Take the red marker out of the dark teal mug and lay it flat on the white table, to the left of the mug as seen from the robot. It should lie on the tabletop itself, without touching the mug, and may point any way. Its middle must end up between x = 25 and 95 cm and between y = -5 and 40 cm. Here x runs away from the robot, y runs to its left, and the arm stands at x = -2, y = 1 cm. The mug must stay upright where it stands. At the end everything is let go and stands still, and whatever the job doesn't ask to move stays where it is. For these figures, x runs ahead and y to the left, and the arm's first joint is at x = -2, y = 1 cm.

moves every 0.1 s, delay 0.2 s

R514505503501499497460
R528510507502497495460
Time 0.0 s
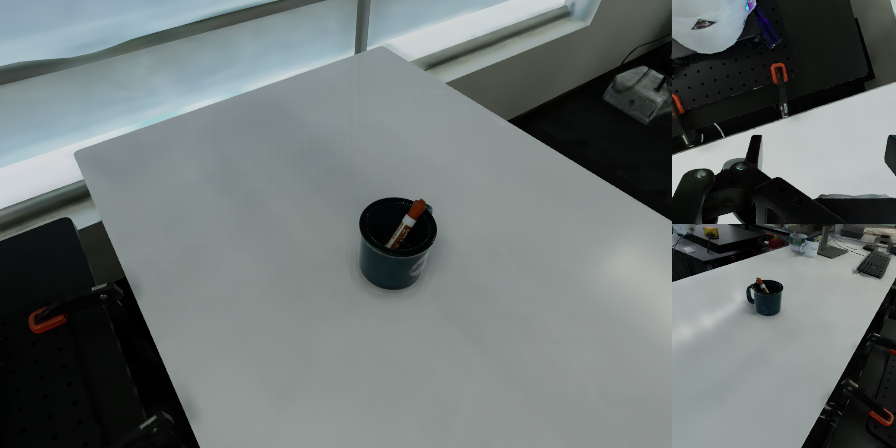C548 R429543323472596502471490595087e355463249

R528510506501497495460
R535513506501496495465
R541515506501496494474
R548516507502495493484
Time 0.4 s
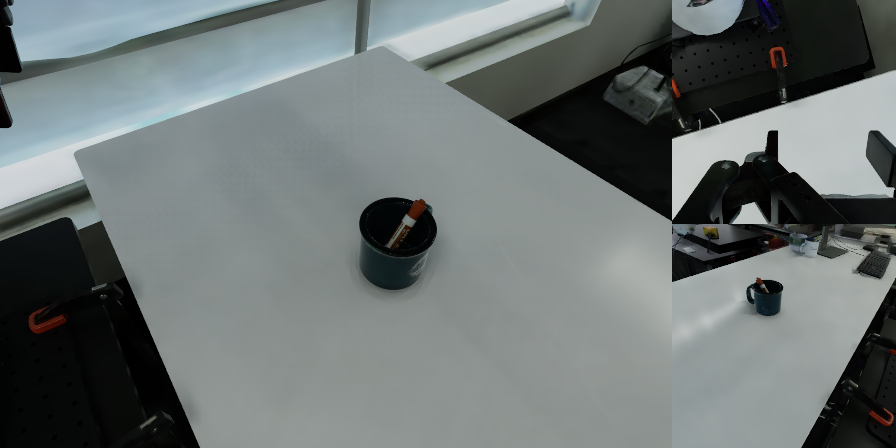C548 R434545325476597503470489595061e357461251

R540512505501496494492
R542512505501496494500
R545513506502495493500
R550515507502495492500
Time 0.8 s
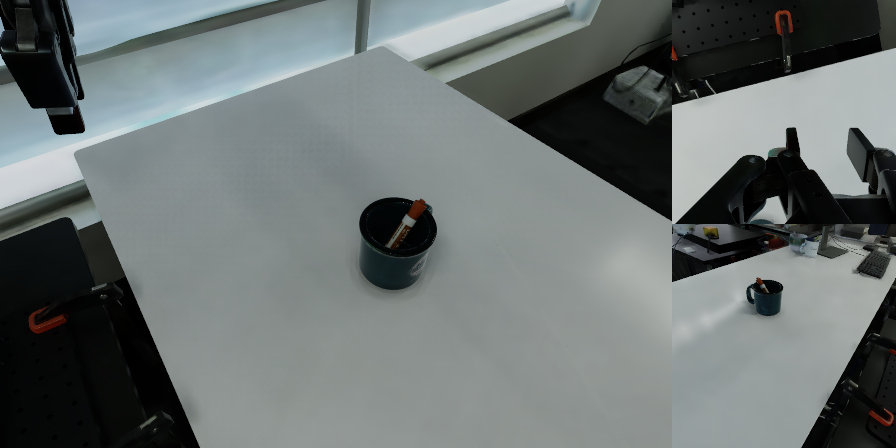C548 R445550328482598504466490593040e363456255

R542513505501496494500
R542514505501495494500
R545515506501495493500
R550517507502494492500
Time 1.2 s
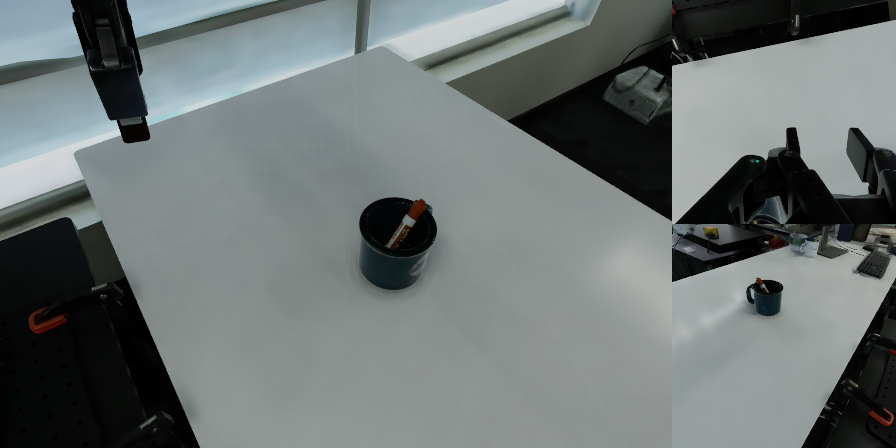C548 R456554331489599506462490592040e370453260

R541515504501496494500
R542516504501495494500
R545517505501495493500
R550518506502495492500
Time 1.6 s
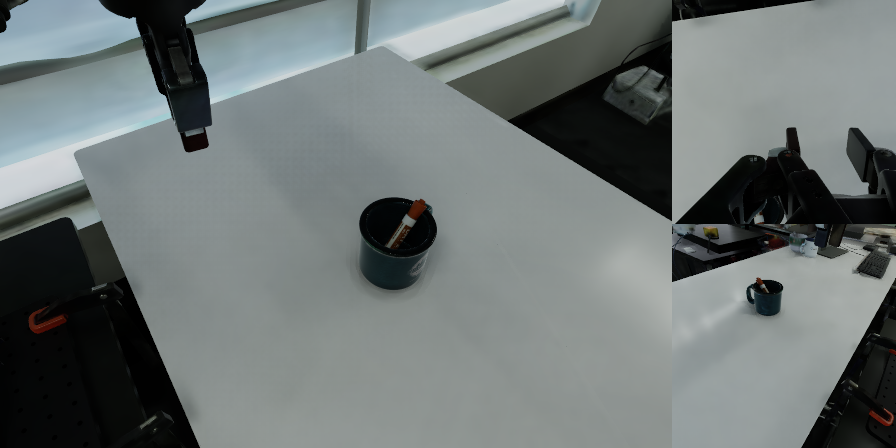C548 R467558334495600508457490590040e377450265

R541516504501496493500
R542518504501495493500
R544519505501495493500
R549520507501494492500
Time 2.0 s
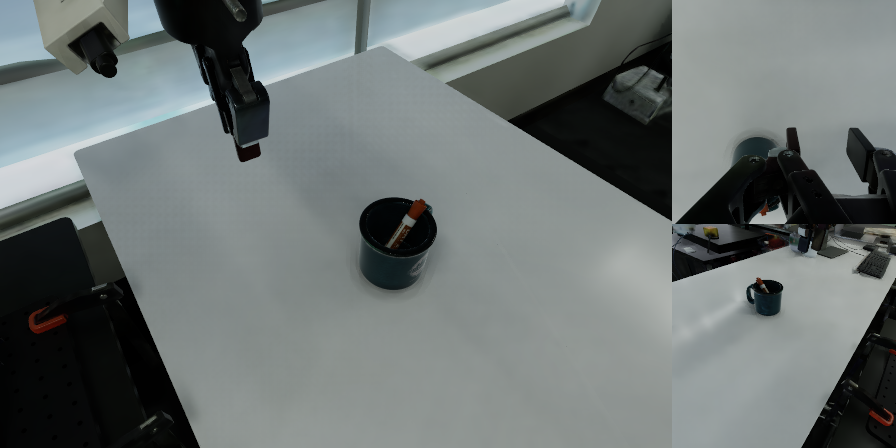C548 R478563336502599511454491588040e386448271

R541517505501495493500
R543519505501495493500
R544520506501495492500
R548522507501495492500
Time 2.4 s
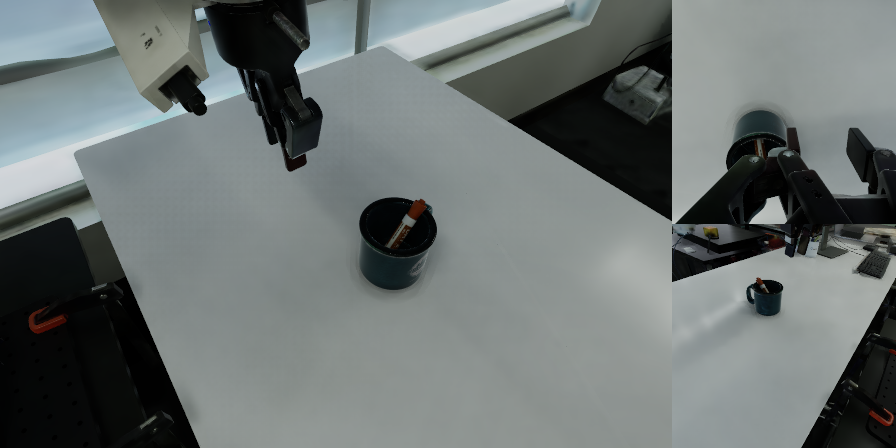C548 R488568339508599513449493586040e395447276

R540519506501496494500
R541520507501495494500
R543521508502495493500
R544521509503495492500
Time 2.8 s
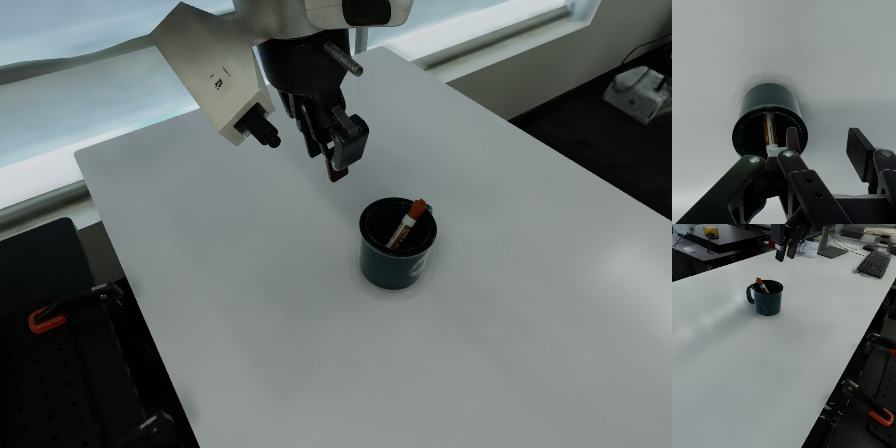C548 R499574340515598515446496584040e404447282

R539520507502496493500
R535518506502496494500
R530515505501497495500
R527512504501497496500
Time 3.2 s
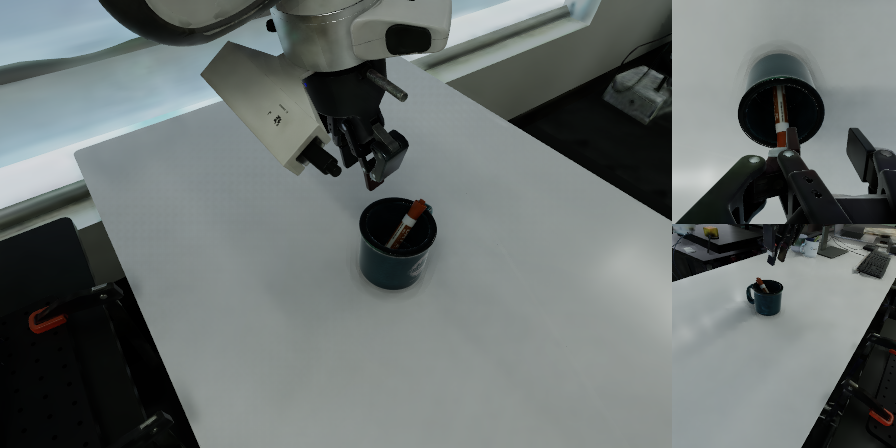C548 R509579343521596518442497582040e413450288

R524510503501497496500
R521508502501498496500
R518506502501498497500
R515506502501498497500
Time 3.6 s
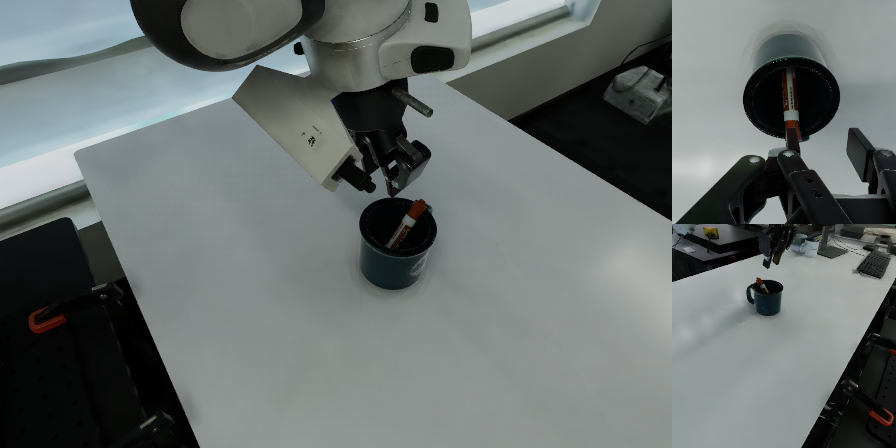C548 R516583344524595519440499580040e419452292

R514505502501498497500
R514505502501498497500
R512504502501499498500
R509503502
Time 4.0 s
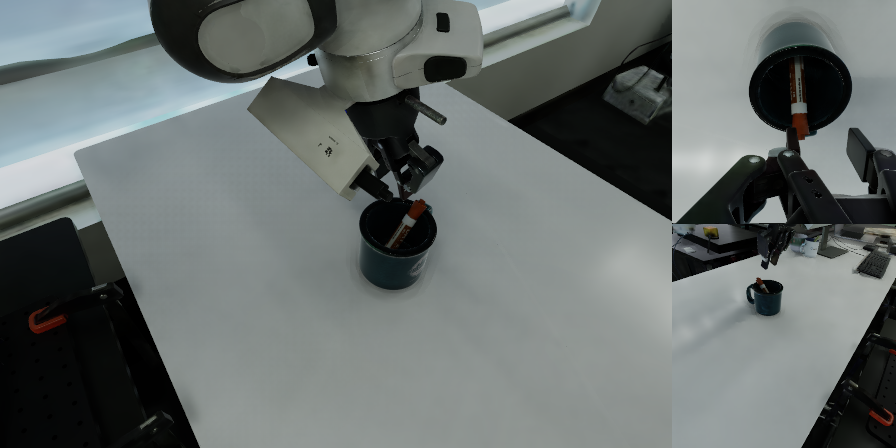C548 R519585345525595520439500579040e422453294

R507502501
R506500501
R505500500
R505499500
